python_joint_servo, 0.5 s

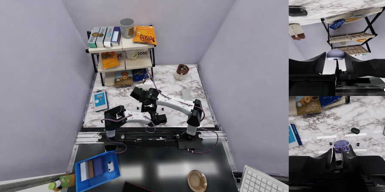R joints 66 105 102 -63 40 59, 245 36 214, 70 2 -71, -1 -100 -3, 32. L joints -78 105 65 -46 -67 103, 236 19 166, 91 17 -38, -12 98 15, 63. Camera -166 47 964, 49 0 -87, -1 -100 0
right.servo_j([1.149, 1.838, 1.778, -1.102, 0.700, 1.024])
right.gripper.move(0.032)
left.servo_j([-1.366, 1.826, 1.128, -0.808, -1.173, 1.796])
left.gripper.move(0.063)

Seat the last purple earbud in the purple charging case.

right.servo_j([0.990, 1.771, 1.876, -1.216, 0.349, 0.824])
right.gripper.move(0.031)
left.servo_j([-1.359, 1.829, 1.133, -0.818, -1.170, 1.788])
left.gripper.move(0.022)
